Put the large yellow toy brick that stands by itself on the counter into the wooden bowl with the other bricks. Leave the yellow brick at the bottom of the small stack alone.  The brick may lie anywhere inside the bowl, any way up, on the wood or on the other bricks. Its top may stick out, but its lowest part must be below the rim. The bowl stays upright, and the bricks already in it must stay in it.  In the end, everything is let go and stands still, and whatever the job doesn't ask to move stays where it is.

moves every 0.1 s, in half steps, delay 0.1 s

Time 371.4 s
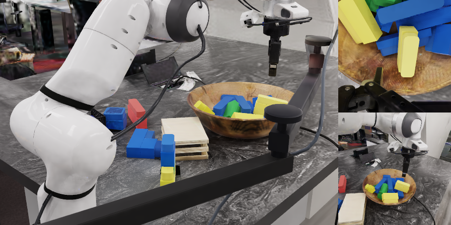C521 R574598570499600499522501597089e493536483

R500502497
R500502497
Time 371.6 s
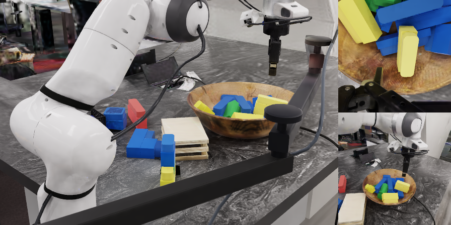C521 R574597570500600499522501597089e493536483

R500502497
hold
hold
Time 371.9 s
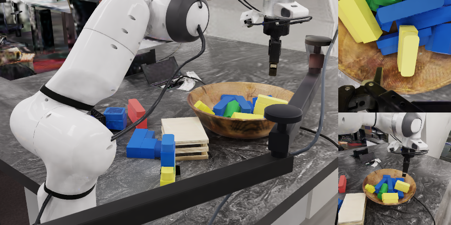C521 R575597570500600499522501597089e493536483

hold
hold
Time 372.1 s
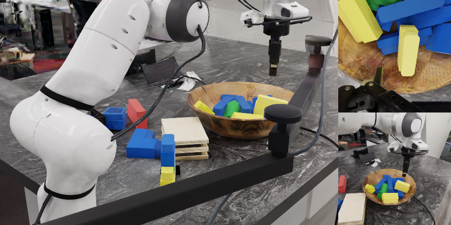C521 R575597570500600499522501598089e493536483

hold
hold
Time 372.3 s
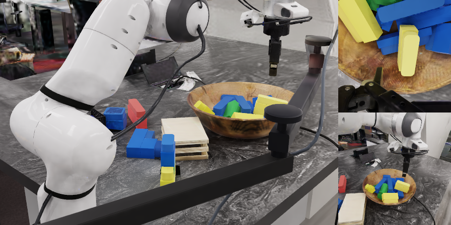C521 R575597570500600499522501598089e493536483

hold
hold
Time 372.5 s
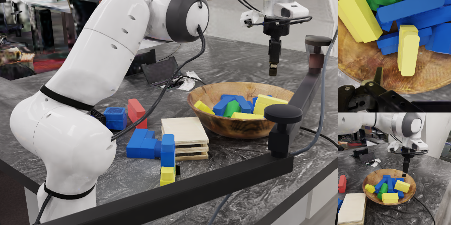C521 R575597570500600499522501598089e493536483

hold
hold
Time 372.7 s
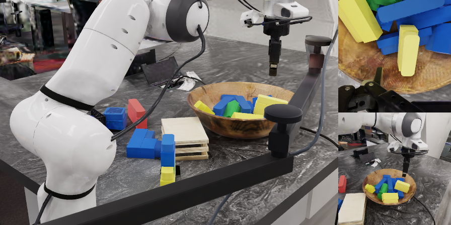C521 R575597570500600499522501598089e493536483

hold
hold
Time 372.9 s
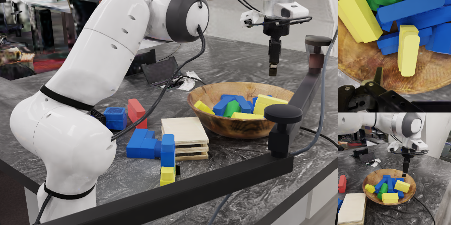C521 R575598570500600499522501598089e493536483

hold
hold
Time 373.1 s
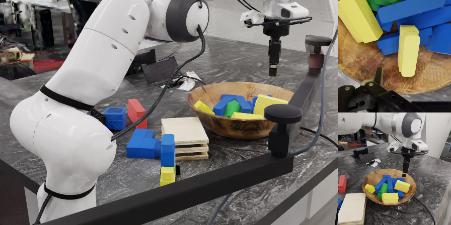C521 R574598570500600499522501598089e493536483

done
